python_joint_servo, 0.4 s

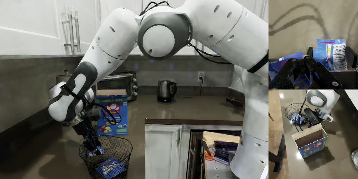R joints 24 59 -25 -83 11 114 -32, 597 -9 10, -40 -25 -88, -52 86 0, 61. Camera 204 519 447, 36 -90 -23, -93 -37 0
arm.servo_j([0.415, 1.031, -0.439, -1.450, 0.186, 1.989, -0.553])
arm.gripper.move(0.061)

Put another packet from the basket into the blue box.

arm.servo_j([0.427, 0.985, -0.445, -1.499, 0.186, 1.984, -0.554])
arm.gripper.move(0.021)
